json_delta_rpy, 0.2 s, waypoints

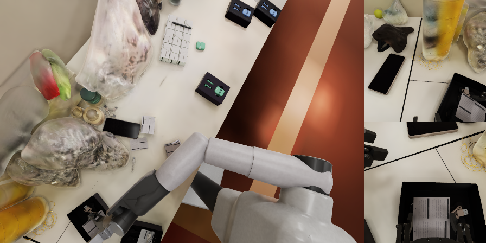R 504 219 76, 38 54 -75, 82 -57 1, 63. L 487 343 153, 70 -3 -71, -5 -100 0, 31. Camera 409 -186 782, -15 -18 -97, -93 -31 20

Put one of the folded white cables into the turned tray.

{"right": {"position": {"x": 1.9, "y": 7.0, "z": -8.0}, "rotation": {"roll": 0.1, "pitch": 0.4, "yaw": -0.2}, "grip": 0.88}, "left": {"position": {"x": 0.4, "y": 0.8, "z": -0.6}, "grip": 0.45}}
